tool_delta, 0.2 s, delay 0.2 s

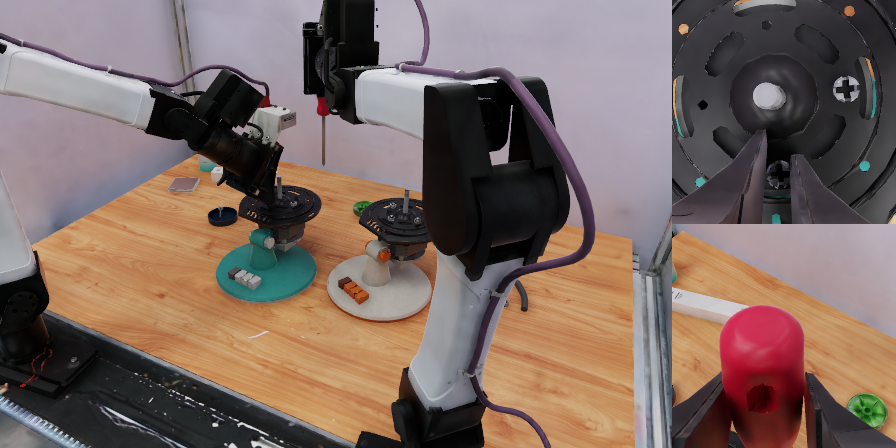R -17 217 816, -18 2 98, 98 1 18, 28. L -115 432 797, 49 67 56, 75 0 -66, 10. Camera 585, 0 52 85, 100 -1 0

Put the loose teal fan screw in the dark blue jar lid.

R500500500500500500472 L520502489500504498494
